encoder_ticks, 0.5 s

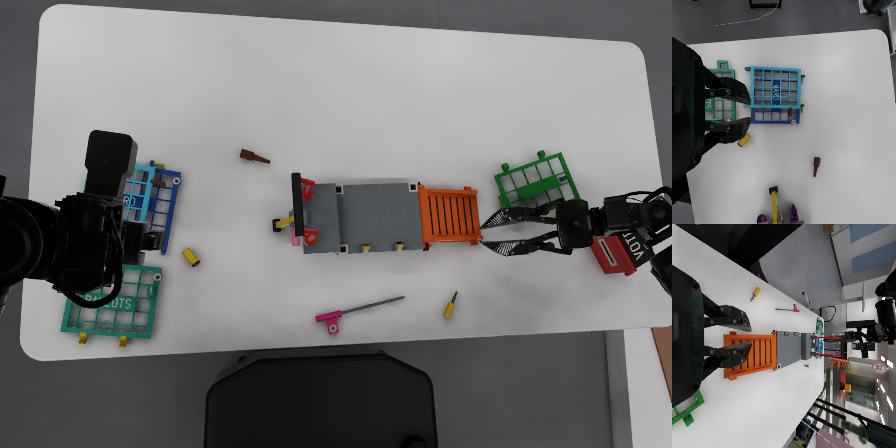R joints -53 -53 92 -57 -48 -35 61, 406 -218 59, -4 85 -53, 100 5 0, 22. L joints -31 57 -28 -91 104 79 45, 406 359 60, 16 -3 -99, -14 -99 1, 27. Camera 300 194 843, 15 -18 -97, -3 -98 18
1445,1449,3093,1404,1501,1644,2746,22,1695,2693,1728,1012,3237,2951,2560,27

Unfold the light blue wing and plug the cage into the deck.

1445,1449,3093,1404,1501,1644,2746,22,1470,2606,1564,1225,3177,3026,2488,28
